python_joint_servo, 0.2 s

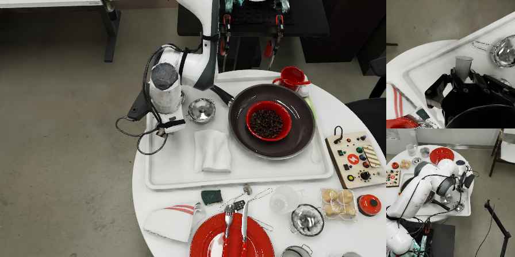R joints -39 60 7 -92 -22 150 -81, 550 -349 52, -5 -7 -100, -92 40 2, 41. Camera 1022 -256 980, -46 0 -89, 1 100 -1
arm.servo_j([-0.677, 1.041, 0.123, -1.601, -0.389, 2.611, -1.420])
arm.gripper.move(0.041)

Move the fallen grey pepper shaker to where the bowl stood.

arm.servo_j([-0.670, 1.133, 0.109, -1.498, -0.402, 2.617, -1.436])
arm.gripper.move(0.001)
